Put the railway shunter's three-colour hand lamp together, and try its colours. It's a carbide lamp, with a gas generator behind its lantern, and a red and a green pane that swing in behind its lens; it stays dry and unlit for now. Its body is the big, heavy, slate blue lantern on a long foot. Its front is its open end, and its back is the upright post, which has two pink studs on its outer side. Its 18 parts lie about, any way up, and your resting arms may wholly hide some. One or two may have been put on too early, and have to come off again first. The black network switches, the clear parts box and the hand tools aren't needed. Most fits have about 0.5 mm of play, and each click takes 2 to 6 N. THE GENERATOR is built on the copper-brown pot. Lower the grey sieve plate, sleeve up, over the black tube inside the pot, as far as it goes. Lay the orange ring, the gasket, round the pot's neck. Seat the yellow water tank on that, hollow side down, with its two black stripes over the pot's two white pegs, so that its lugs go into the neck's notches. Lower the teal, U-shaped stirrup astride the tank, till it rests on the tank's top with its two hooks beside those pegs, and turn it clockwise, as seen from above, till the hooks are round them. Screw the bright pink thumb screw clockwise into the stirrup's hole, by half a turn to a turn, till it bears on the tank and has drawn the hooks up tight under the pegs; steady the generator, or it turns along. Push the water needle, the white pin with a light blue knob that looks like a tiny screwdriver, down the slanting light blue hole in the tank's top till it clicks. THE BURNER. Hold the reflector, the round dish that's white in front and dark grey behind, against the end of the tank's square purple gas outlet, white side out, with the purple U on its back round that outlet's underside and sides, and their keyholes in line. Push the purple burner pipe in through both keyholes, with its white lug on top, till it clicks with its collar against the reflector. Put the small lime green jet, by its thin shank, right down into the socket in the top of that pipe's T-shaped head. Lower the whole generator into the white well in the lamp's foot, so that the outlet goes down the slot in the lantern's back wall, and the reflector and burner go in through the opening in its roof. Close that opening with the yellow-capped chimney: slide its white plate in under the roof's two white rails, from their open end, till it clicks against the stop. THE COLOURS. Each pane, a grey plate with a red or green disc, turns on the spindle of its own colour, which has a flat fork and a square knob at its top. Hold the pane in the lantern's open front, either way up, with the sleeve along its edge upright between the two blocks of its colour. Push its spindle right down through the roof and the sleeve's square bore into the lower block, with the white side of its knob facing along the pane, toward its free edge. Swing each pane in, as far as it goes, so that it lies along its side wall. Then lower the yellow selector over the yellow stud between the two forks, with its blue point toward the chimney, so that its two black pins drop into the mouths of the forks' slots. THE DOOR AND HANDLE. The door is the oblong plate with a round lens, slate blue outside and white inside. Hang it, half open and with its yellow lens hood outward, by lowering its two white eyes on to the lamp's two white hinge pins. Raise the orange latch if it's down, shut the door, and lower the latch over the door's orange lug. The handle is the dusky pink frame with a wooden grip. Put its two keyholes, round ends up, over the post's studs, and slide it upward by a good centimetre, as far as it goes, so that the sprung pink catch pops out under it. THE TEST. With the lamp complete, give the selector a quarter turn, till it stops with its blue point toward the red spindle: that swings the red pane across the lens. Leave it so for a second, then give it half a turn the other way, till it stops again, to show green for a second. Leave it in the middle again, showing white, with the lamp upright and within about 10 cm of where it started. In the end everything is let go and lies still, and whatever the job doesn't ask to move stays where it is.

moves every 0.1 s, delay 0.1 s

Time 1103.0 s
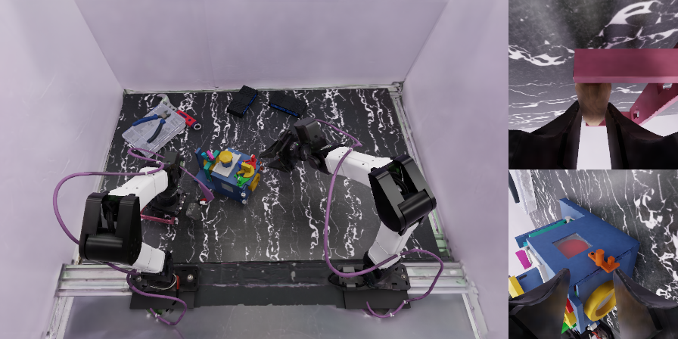C560 R498717382440566545559574468043 L414737348476597500480495402021

L500494502
L500495503
L500497502
hold
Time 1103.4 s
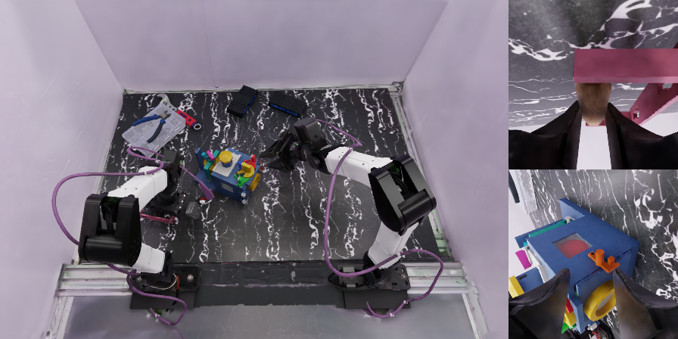C560 R498717382440566545559574468043 L414735349476597501480496402021

hold
hold
hold
R500486500502499500500 L501477506502500500490
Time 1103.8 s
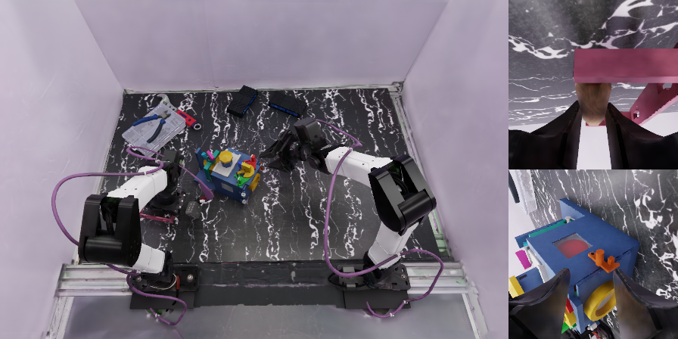C560 R498717382440566545559574468043 L414735349476597501480496402021

R501472499503497499500 L501455512503499499490
R497459496509491498500 L503436517508497497490
R493452493514486497500 L504431515511494495490
R491461489518482495500 L505449508511491492490
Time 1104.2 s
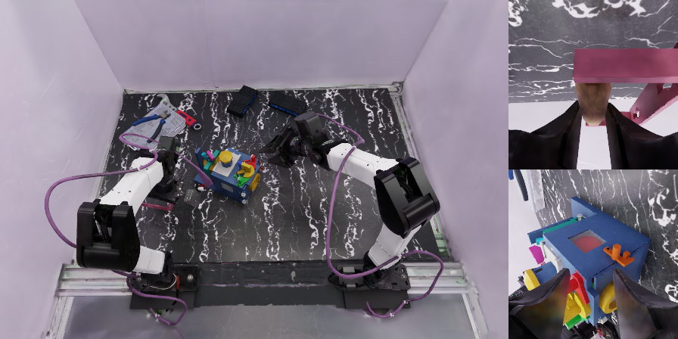C560 R498708383439564547559576473043 L414721356477597510482506402021

R490473488518481494500 L507466506511488489490
R488484486519480492500 L509484511512486486490
R485487486520479492500 L511492518514486484490
R484486488522479493500 L513496526516485482490
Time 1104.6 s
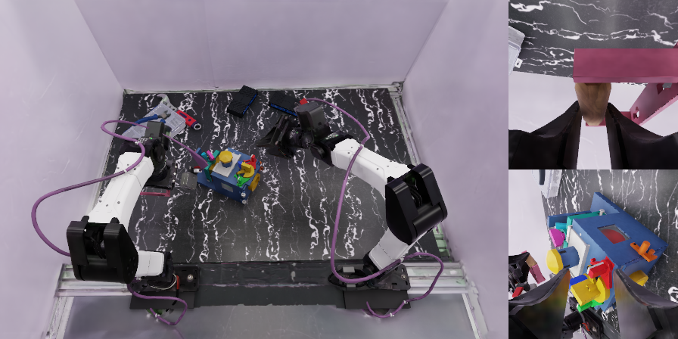C560 R496699381435559549565576495043 L415709359482596520495519402021

R484483490523479494500 L514497534520485481490
R484482492525480495500 L514497542522485480490
R482481494526480496500 L515499546523485480490
R481480495527480497500 L514501548523485479490
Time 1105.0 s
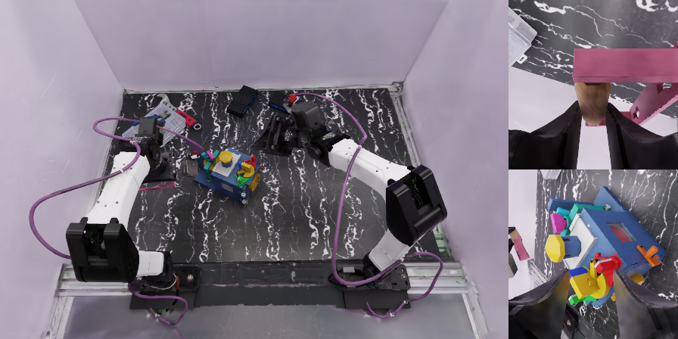C560 R493698378431555547569570519043 L417708364492595530514531406021

R480479496528480497500 L515504549522486478490
R479480497529480498500 L514509550520487477490
R479481497529481498500 L514514549519487476490
R478482497530481498500 L515516548519488475490
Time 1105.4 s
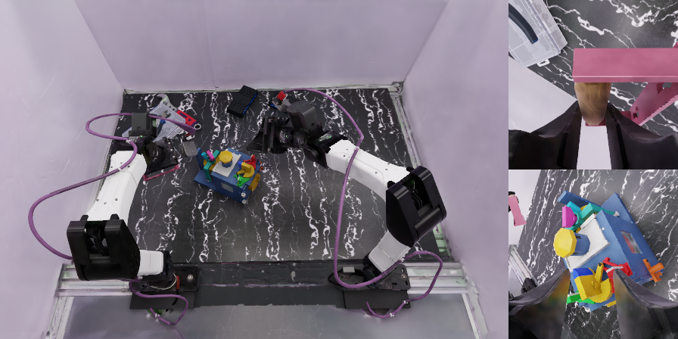C560 R490695377426548546567560544043 L419708376501588547535543417021

R478484497530482498500 L515516548519489475490
R477485497530482498500 L514513548520490474490
R477486497530483499500 L514512549520490474490
R477489497530483499500 L513512547520491473490
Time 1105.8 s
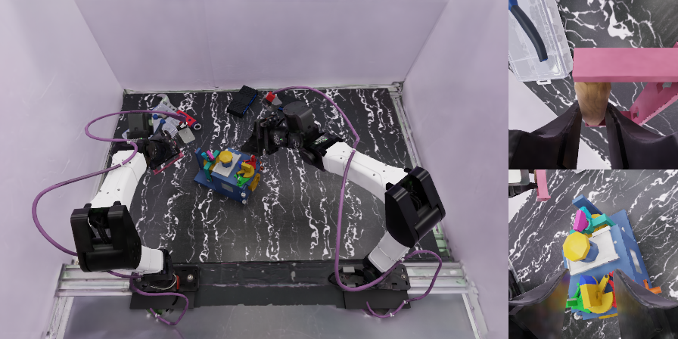C560 R486693376420540545560545566043 L421712386511581558555544429021

R477492498530484498500 L514511546521492473490
R477498497529485498500 L513510544521493473490
R478503496529485497500 L513508542521494472490
R478514495528486497500 L513507539521496472490
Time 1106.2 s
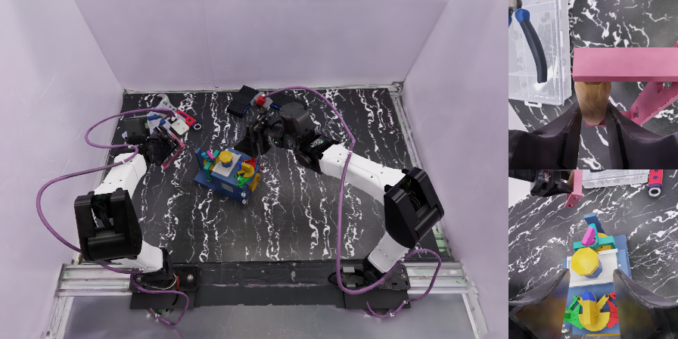C560 R482689376415530544552528581043 L422717394518571568570539441021

R479525494527486497500 L513506535521497471490
R485528495519490497500 L515506529521499471490
R490525496512492497500 L516505525521500471490
R494516497507495499500 L519504518521501471490
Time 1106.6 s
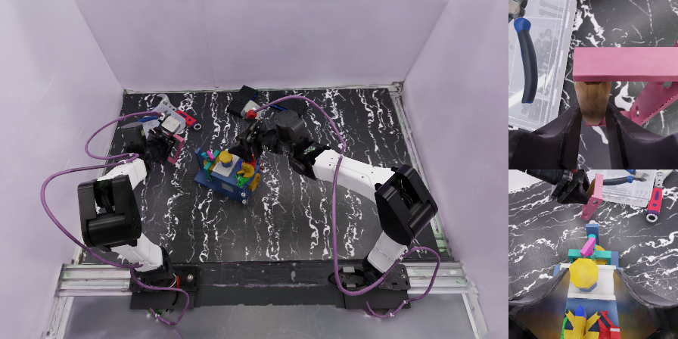C560 R477691377411522540542505590043 L424723402528556578585523453021

R496511497505496499500 L521503512521503471490
R496514496503497499500 L526500503519504476490
R497516496501497498500 L529494499517505481490
R497516496500497498500 L529488497516506487490
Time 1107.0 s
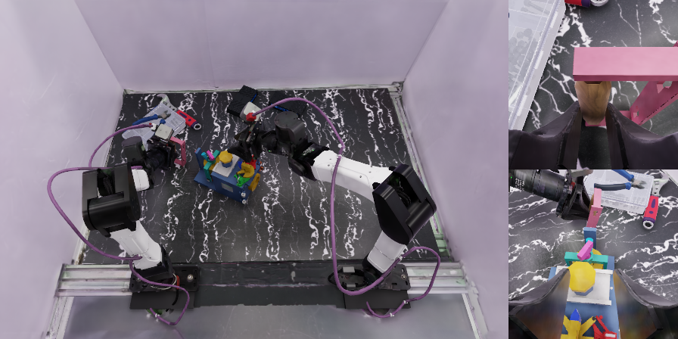C560 R476691377410519540541500591043 L427730403536541584591504459021

R497513497 L527489497514506490490
R499507497 L526492496512506493490
R499501498 L524494496510506494490
R500498499 L521492496509506496490
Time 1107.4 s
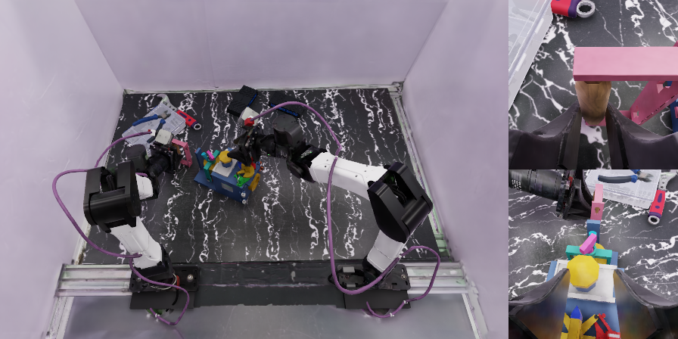C560 R476695376410521538539500592043 L432730401539532586591498459021

R500498500 L519491496509505498490
R501498501 L519492495508505499490
L520493494507505499490
L517493495506504500490
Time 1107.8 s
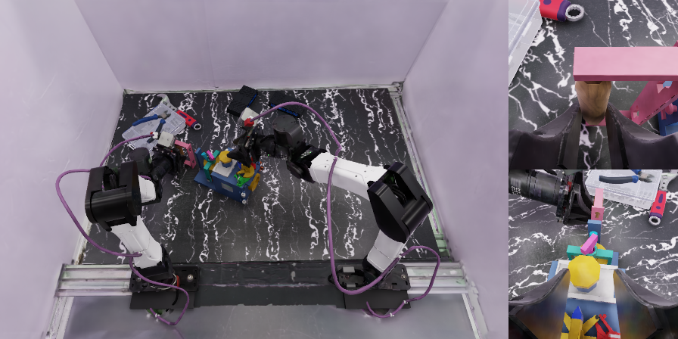C560 R475695376410521537538500592043 L434729401541529587591497458021

L513492497507503500490
L509492498507503501490
L507490499507502501490
L507490500507502501490
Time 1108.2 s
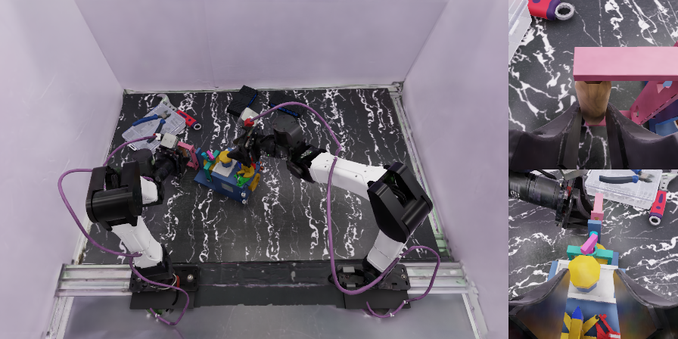C560 R475695376410521537538500592043 L437730399542529586590496457021

L507491500507502501490
L507490500507503501490
L506490500507503501490
L503490502506502501490
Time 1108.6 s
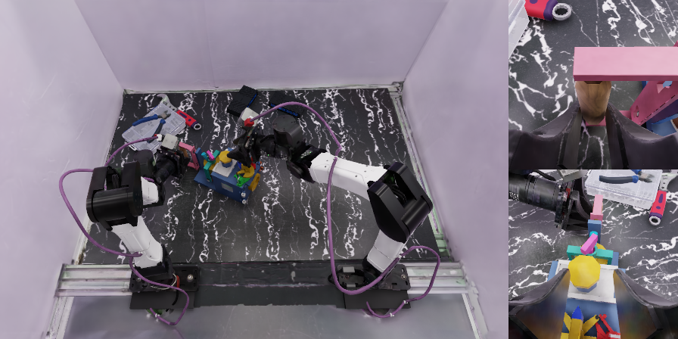C560 R475695376410521537538500592043 L438730399543528586590496456021

L503491502505502500490
L503493502504502500490
L502496501503502500490
L502498500
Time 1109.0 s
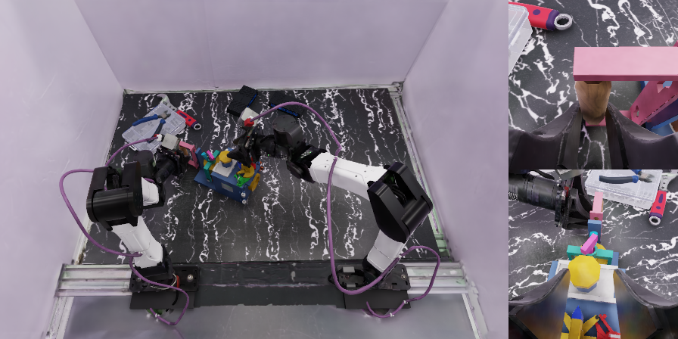C560 R475695376410521537538500592043 L438728399543525587590499456021

hold
L500503499
L500503499
L500503499
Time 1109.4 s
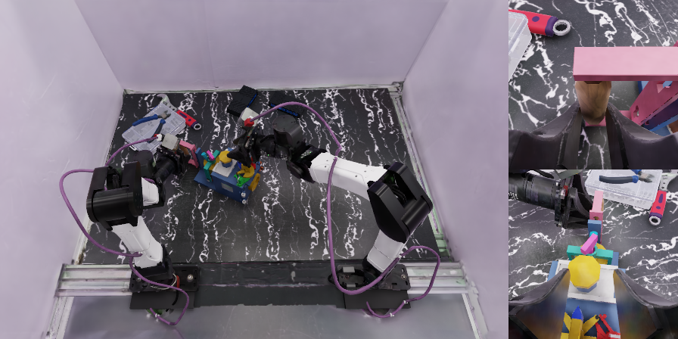C560 R475695376410521537538500592043 L439727400544523587589500454021

L499503499
L499503499
L499503499
L499503499
L499503499
L500502499
L501502499
L501502499
L502503498
L502503499
L502502499
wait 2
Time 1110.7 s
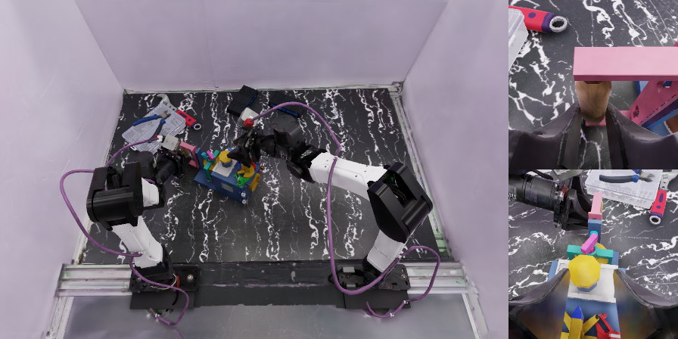C560 R475696376410521537538500592043 L440727399545524586589499454021

hold
hold
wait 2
L498500501
L498500501
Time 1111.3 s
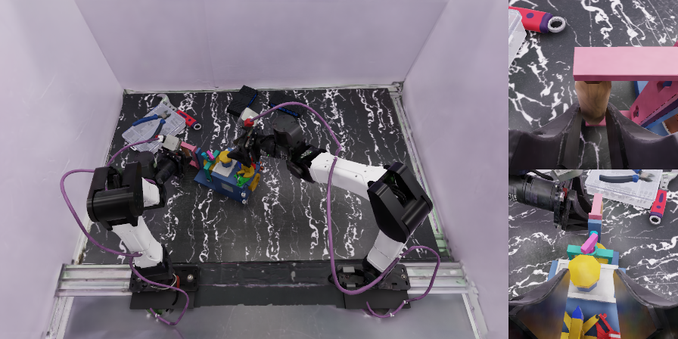C560 R475696376410521537538500592043 L440727399545524586589499454021

hold
hold
hold
L500499501
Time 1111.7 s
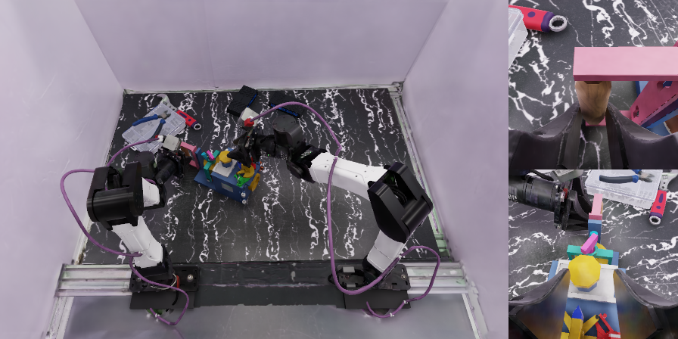C560 R476695376410521537538500592043 L440728399544524586589499454021

L501498500
L502498500
L502498500
L503498499
L503498499
L503497499
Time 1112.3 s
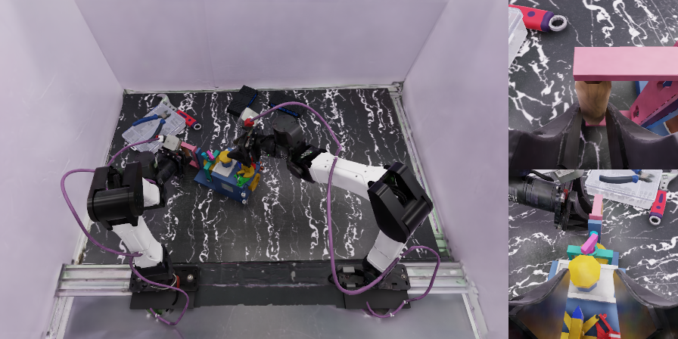C560 R476695376410521537538500592043 L440728399544524586589499455021

L503497499
L504497499
L505496499
L505496499
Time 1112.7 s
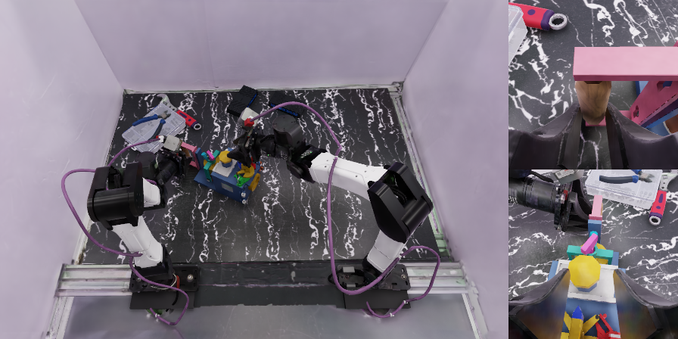C560 R475695376410521537538500592043 L440728399543525587590499456021

L506496498
L506496498
L506496498
L506496498
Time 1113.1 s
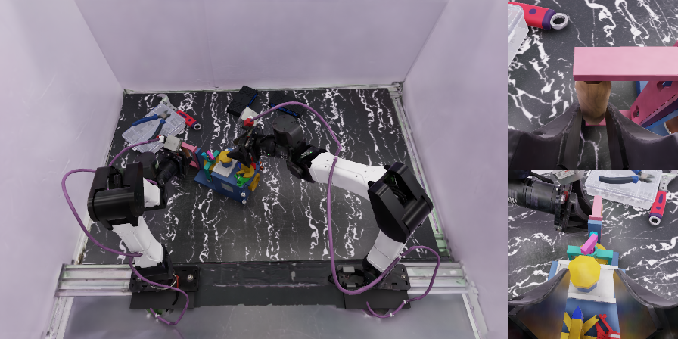C560 R475695376410521537538500592043 L440728399542525587590499456021

L506496498
L506496498
L506496498
L506496498
L506496499
